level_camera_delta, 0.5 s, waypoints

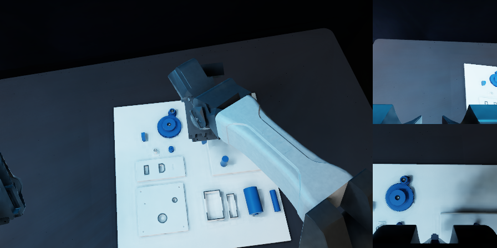R 41 686 286, -3 92 38, 99 -2 12, 9. L -287 518 126, -19 63 75, 97 1 23, 31. Camera 769, 0 91 42, 100 0 0

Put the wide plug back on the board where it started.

R621500569504490503491 L500500500500500500501
